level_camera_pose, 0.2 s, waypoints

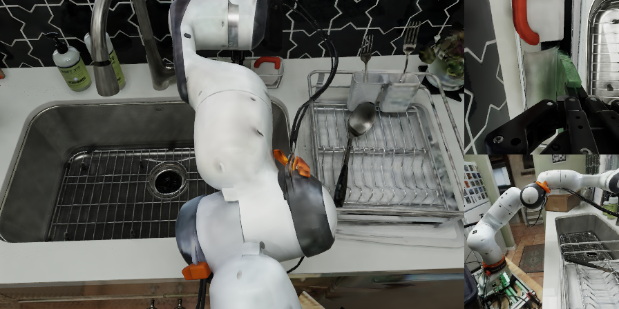R 6 689 708, 1 98 19, -7 19 -98, 5. Camera 778, -1 85 53, 100 2 0
R501672427501598519493519402005

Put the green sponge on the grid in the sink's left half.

R501672427501598519493519402000
